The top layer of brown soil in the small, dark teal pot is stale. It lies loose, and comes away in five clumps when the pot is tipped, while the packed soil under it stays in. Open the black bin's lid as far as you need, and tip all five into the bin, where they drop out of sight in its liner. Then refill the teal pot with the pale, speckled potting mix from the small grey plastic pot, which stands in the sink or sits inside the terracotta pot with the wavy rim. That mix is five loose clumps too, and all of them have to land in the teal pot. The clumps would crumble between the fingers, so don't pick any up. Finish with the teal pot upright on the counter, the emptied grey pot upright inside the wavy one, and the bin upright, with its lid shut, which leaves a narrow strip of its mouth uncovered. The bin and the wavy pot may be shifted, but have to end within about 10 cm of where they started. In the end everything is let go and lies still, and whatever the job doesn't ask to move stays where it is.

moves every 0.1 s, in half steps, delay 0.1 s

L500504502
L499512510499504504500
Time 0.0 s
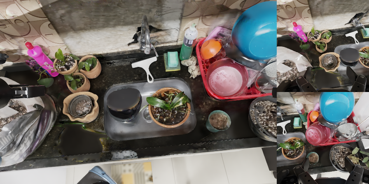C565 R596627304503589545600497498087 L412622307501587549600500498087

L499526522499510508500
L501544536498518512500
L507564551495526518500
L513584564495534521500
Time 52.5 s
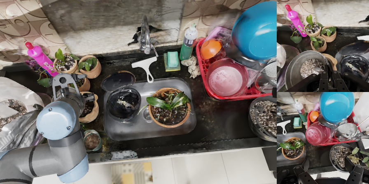C565 R596628304503589545600497498087 L432662317478582553596509525007

L499496496
hold
hold
hold
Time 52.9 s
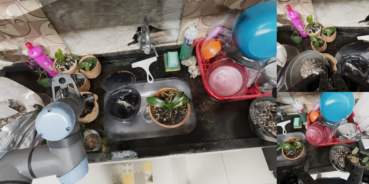C565 R596628304503589545600497498087 L432661317478582553596509525007

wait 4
L498504500497504504493
L495508495493508507493
L491514491486514510493
L488520484482520516493
L483526479475526521493
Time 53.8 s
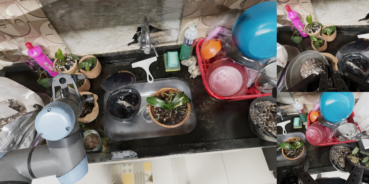C565 R596628304503589545600497498087 L431662316478583551597513521007

L480530473470532524493
L476534468464538527493
L473536462460544529493
L472538458455550530493
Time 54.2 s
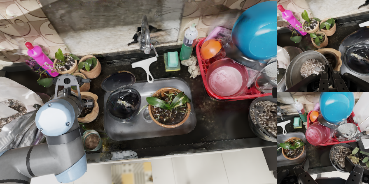C565 R596628304503589545600497498087 L429666312475587544597525505007

L471540451451554529493
L469540447447560529493
L468540443443564528493
L469540437440570526493
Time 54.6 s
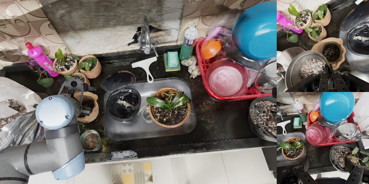C565 R596628304503589545600497498087 L425670307473591531591535477007

L467538433438574523493
L468536429436576521493
L470532427435578517493
L471530423433580515493
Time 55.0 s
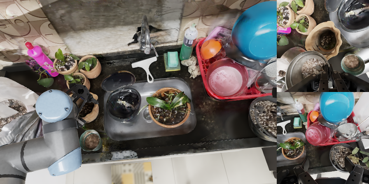C565 R596628304503589545600497498087 L421675298471594516575533442007

L473526421432582510493
L473522421432582506493
L475518422433580503493
L475514422434580497493
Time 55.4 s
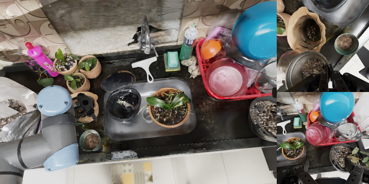C565 R596628304503589545600497498087 L418678289469595499549515414007

L477510424436576495493
L478506426437574491493
L482502429441570488493
L483500433443566486493
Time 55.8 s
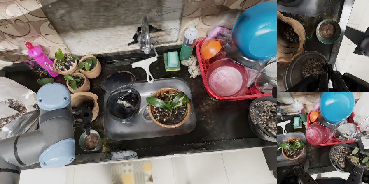C565 R596628304503589545600497498087 L415679280469593483519489402007

L485498437448562484493
L486496441452556485493
L489496448458550486493
L490494456464544487493
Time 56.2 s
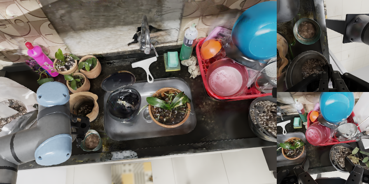C565 R596628304503589545600497498087 L414679273469591471493468406007

L491496462469536488493
L494496471475528488493
L495496479481520491493
L496498487489514494493
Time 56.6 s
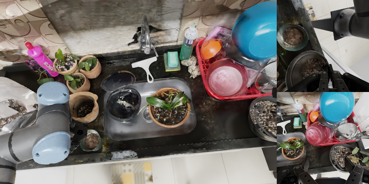C565 R596628304503589545600497498087 L413678268469588465478457412007

L497498492492508497493
L499500496
hold
hold
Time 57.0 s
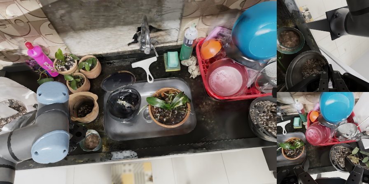C565 R596628304503589545600497498087 L413678267469588464474455414007

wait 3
L506510503499500510493
L510518503497500518493
L516528504496500528493
L518536503493500533493
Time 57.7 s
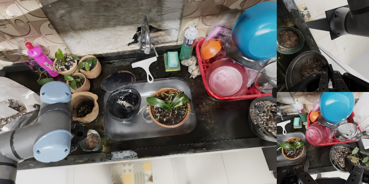C565 R596628304503589545600497498087 L413679268465586462476453415007

L520538503493500535493
L520540503493500537493
L521538505492500539493
L525534506492500543493
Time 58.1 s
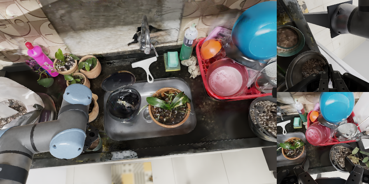C565 R596628304503589545600497498087 L415684268453578460484447417007

L529526506491500549493
L535520507488500555493
L537510509490502559493
L541504510487502563493
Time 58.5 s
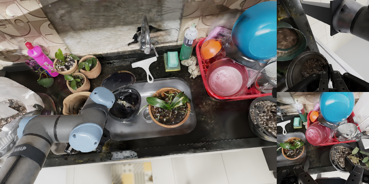C565 R596628304503589545600497498087 L419687269438565456496441419007

L541500510489502563493
L543498510489502563493
L541500510490502559493
L539500508490502557493
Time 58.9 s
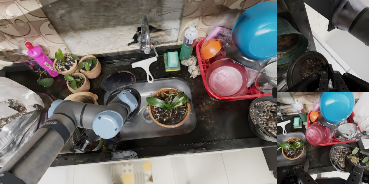C565 R596628304503589545600497498087 L423687270423544453512438423007

L537502507490502553493
L535504507491502551493
L527504506492500539493
L525506506493500535493
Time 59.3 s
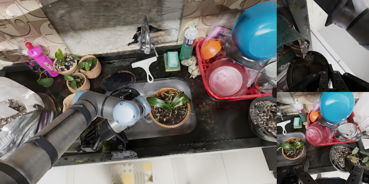C565 R596628304503589545600497498087 L428687271416524452525439425007

L523506505493500533493
L521506505493500531493
L522506503493500531493
L520506503494500529493
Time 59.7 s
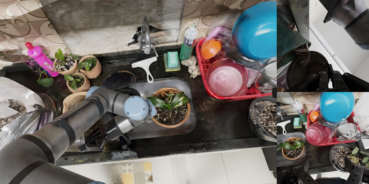C565 R596628304503589545600497498087 L430688272413511452533440427007

L520506503494500527493
L518506503494500525493
L516506502495500523493
L514506502497500522493
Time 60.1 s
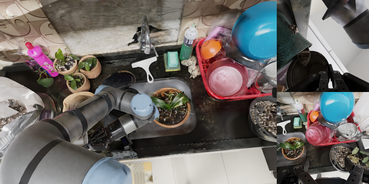C565 R596628304503589545600497498087 L432689272413500451540443428007

L514506500497500520493
L512506500497500518493
L512504500498500516493
L510504499498500514493
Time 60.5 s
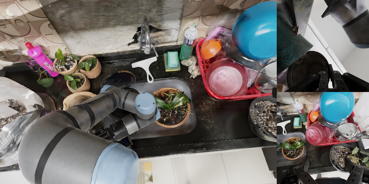C565 R596628304503589545600497498087 L434689272413492451544445429007

L508504501498500512493
L508504501498500512493
L508504501497500510493
L508504499496500512493
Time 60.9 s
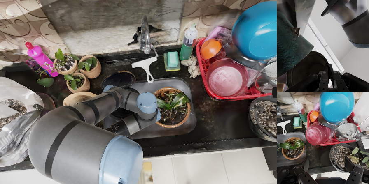C565 R596628304503589545600497498087 L435690273413488452547447430007

L508502499496500512493
L508502499498500512493
L508502499498500512493
L508504499498500512493
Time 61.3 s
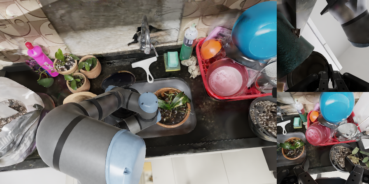C565 R596628304503589545600497498087 L436690273414483452549448430007

L508504499498500512493
L508504501499500510493
L506502501499500508493
L504502501
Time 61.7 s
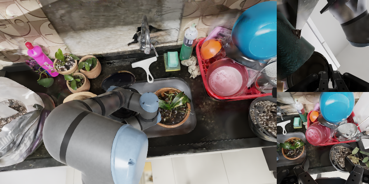C565 R596628304503589545600497498087 L436691273415479452552450431007

hold
hold
hold
hold
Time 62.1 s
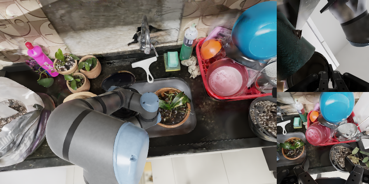C565 R596628304503589545600497498087 L437691273415478452552450431007

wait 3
L500496500500498498493
L498488500501494492493
L496476501503488482493
L491460505506480473493
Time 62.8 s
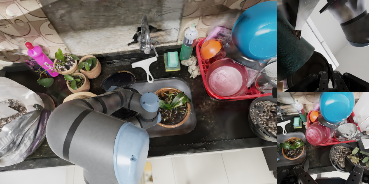C565 R596628304503589545600497498087 L437690273415479451552449432007

L485444506510472461493
L481428507513468449493
L479416507517466438493
L475404505520466428493
